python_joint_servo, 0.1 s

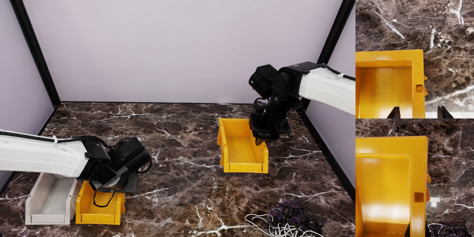R joints 31 103 93 -70 1 26, 336 -234 165, 15 7 -99, 0 -100 -7, 9. L joints -54 94 55 -32 -26 -50, 255 168 69, 50 3 -86, 0 -100 -3, 39. Camera -169 10 671, 77 0 -64, 1 -100 1
right.servo_j([0.533, 1.804, 1.626, -1.226, 0.011, 0.461])
right.gripper.move(0.009)
left.servo_j([-0.951, 1.649, 0.953, -0.561, -0.449, -0.864])
left.gripper.move(0.039)

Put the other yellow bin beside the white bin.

right.servo_j([0.553, 1.806, 1.623, -1.220, 0.015, 0.481])
right.gripper.move(0.000)
left.servo_j([-0.951, 1.633, 0.942, -0.592, -0.447, -0.855])
left.gripper.move(0.040)
